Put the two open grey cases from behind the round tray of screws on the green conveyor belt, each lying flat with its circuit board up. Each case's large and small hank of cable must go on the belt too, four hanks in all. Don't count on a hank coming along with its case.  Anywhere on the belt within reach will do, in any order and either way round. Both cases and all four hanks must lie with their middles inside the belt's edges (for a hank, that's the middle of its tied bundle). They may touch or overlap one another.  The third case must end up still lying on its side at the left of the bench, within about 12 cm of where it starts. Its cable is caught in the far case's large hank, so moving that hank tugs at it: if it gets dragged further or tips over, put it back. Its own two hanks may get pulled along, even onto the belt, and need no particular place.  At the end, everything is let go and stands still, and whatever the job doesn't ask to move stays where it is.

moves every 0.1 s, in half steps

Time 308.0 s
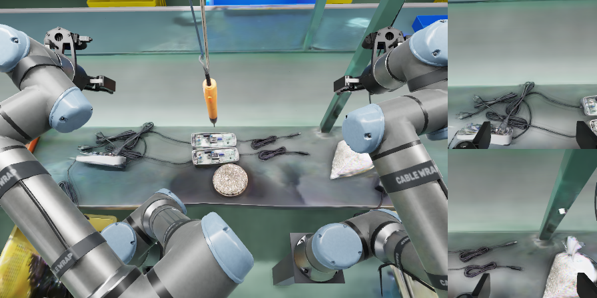C560 R587646378500589546600501499088 L407643378500587550600501498088

L498510504497502501460
L497522505496504500460
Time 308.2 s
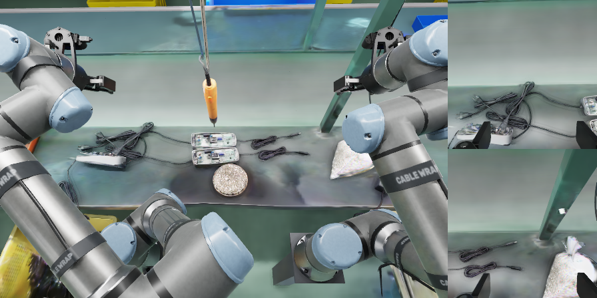C560 R587646378500589546600501499088 L407643378500587549600501498088

L495550515490512502460
L492576523487516505490
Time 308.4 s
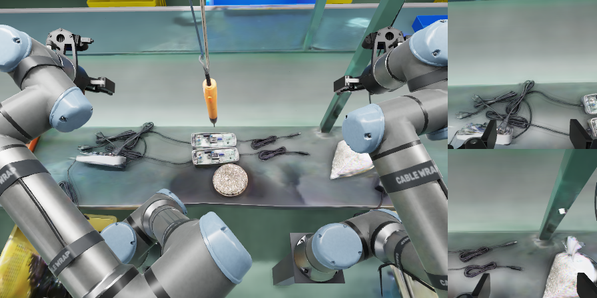C560 R587646378500589546600501499088 L406645379500588548600502496070

L487608534481524507471
L483634541476530509485
